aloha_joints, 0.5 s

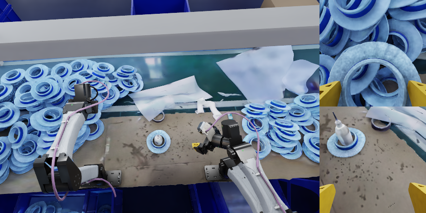R joints 13 27 21 -41 -32 -30, 156 -184 129, 44 65 -62, 82 -57 0, 89. L joints 1 76 59 -40 -26 6, 329 385 191, 50 44 -75, 16 -89 -42, 77. Camera -117 0 956, 48 0 -88, -5 -100 -2
[0.011, 1.321, 1.035, -0.694, -0.446, 0.109, 0.83, 0.220, 0.469, 0.373, -0.722, -0.561, -0.517, 0.95]

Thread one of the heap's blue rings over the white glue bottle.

[0.001, 1.305, 1.057, -0.728, -0.461, 0.095, 0.72, 0.220, 0.469, 0.373, -0.722, -0.561, -0.517, 0.96]
